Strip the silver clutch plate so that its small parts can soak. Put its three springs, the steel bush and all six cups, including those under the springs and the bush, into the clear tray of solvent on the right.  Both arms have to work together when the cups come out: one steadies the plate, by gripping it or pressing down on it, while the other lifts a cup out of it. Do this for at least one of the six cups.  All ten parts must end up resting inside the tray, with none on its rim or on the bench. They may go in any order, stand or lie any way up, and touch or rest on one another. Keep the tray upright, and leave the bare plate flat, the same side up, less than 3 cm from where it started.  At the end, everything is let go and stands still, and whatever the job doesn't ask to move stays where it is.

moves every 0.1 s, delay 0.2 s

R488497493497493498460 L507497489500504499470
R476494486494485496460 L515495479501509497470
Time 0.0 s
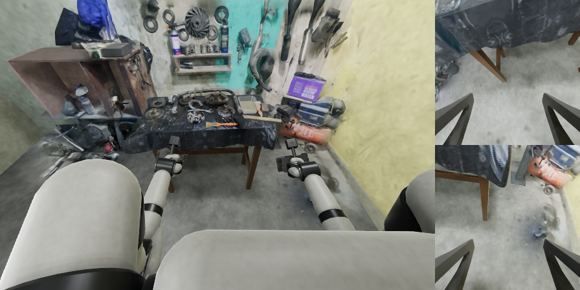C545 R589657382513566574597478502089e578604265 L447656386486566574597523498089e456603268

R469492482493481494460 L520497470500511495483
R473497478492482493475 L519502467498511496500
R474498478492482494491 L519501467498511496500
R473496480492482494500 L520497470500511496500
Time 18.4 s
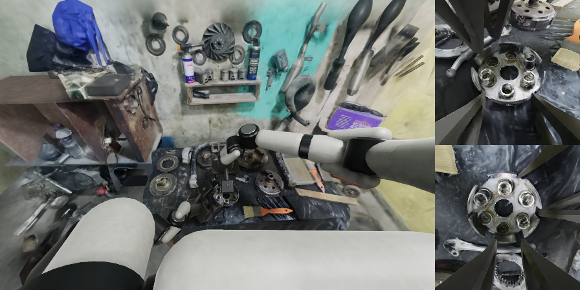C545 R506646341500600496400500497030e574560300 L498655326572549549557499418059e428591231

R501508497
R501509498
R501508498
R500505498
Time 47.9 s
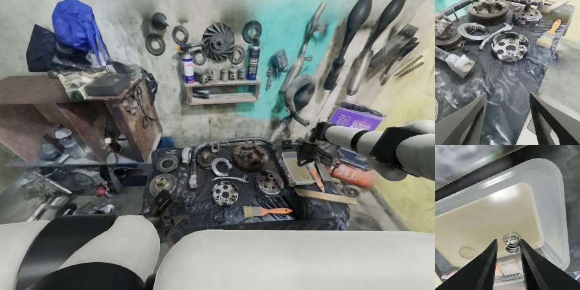C545 R596652372498600499527502596029e586552298 L471641310572547551558500418056e406547252

R487470491502494505500
R479478488501494506500
R476483487501494506500
R474487486502494505500
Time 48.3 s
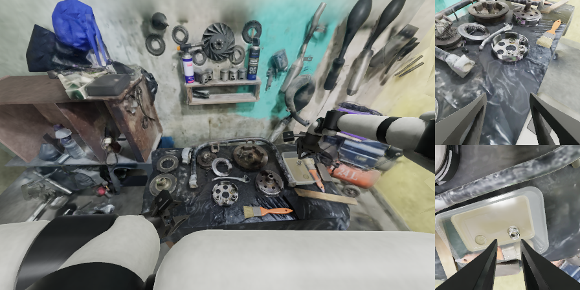C545 R591641372492600501519501598029e594544293 L471641310572547551558500418056e406547252

R472490486501493505500
R472493485500493503500
R472494486501493501500
R469495486501493501500
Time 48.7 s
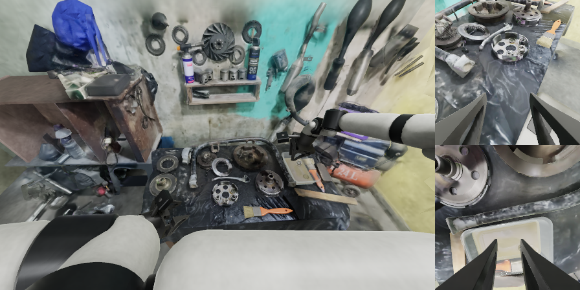C545 R578636365483599501508501600029e599539289 L471641310572547551558500418056e406547252

R469496486500494500500
R470497486500494500500
R468497486500493500500
R467497486500493500500
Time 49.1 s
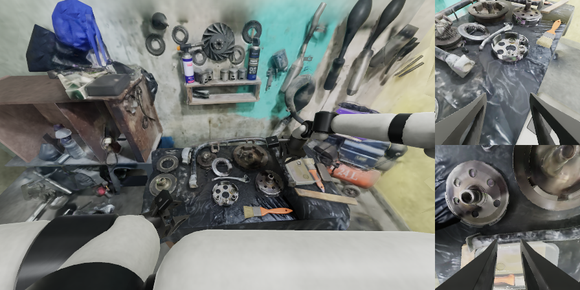C545 R567635360483598499499500600029e599537288 L471641310572547551558500418056e406547252

R465497486501492500500e498502501
R465497486501492501500e498503502
R466499486500492501500
R468500485500493500500
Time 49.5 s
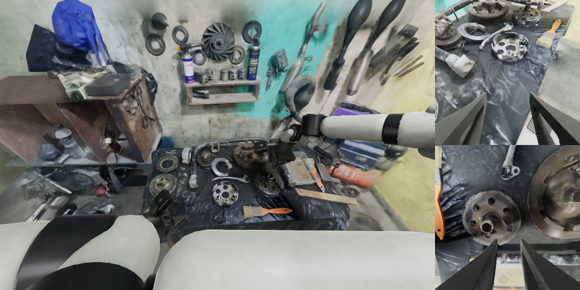C545 R553634353483598498487500599029e598536289 L471641310572547551558500418056e406547252

R467500484500492499500
R463498485501491500500
R465496488501492500500
R466497487501492500500
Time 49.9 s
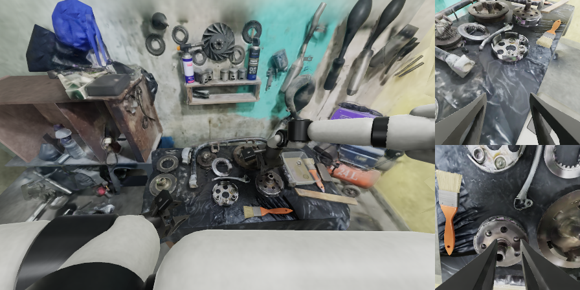C545 R541635347483598495478501597029e596537290 L471641310572547551558500418056e406547252

R466498485501492500500
R465499485501492500500
R465499486501491500500
R465501486501491499500
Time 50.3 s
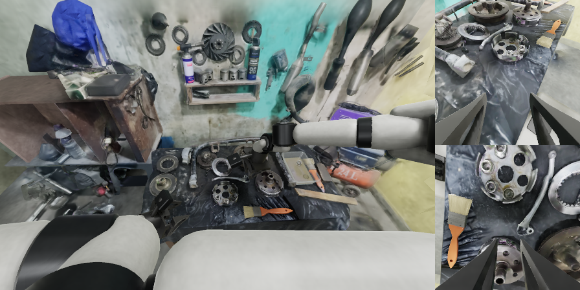C545 R529635342483598493469501595029e593538293 L471641310572547551558500418056e406547252

R465502485501492499500
R466504485502492496500
R467506485503492494500
R469509485503492494500e473512510
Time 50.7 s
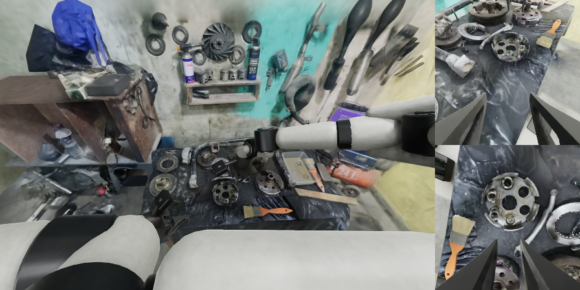C545 R515636336486599493458500591029e585541297 L471641310572547551558500418056e406547252

R474510490504493494500
R486508493502496496500
R490512492501496497500
R492513496502497497500
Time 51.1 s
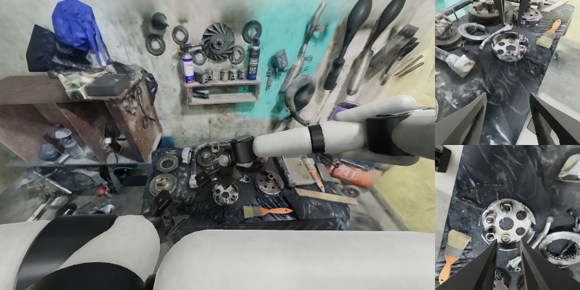C545 R504639331494600497449499586029e576544301 L471641310572547551558500418056e406547252

R494513496502497497500
R494511495501497498500
R497509499
R499509499501499498500
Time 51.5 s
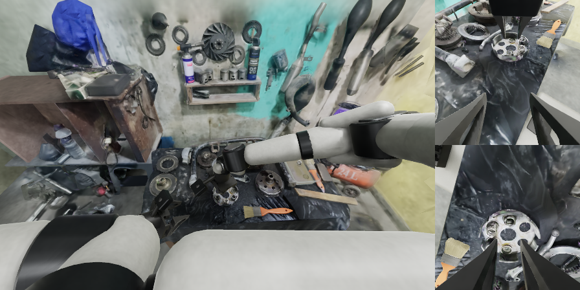C545 R502644329498600498446500584029e571547302 L471641310572547551558500418056e406547252

R499508498
R498507500
R499508500
R499509499
